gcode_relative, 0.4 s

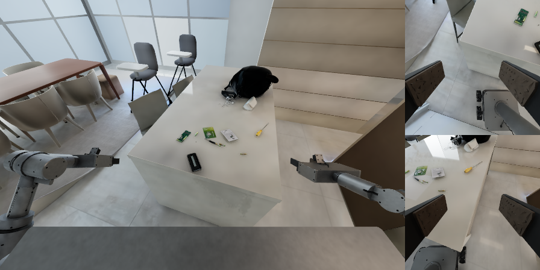R 436 -444 201, 79 0 -62, -1 -100 -1, 78. L 440 434 197, 56 -1 -83, 1 -100 2, 78. Base. Camera 84 1 718, 71 0 -70, 0 -100 0

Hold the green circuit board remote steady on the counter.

M100 (base) 10.6 17.3 -0.8
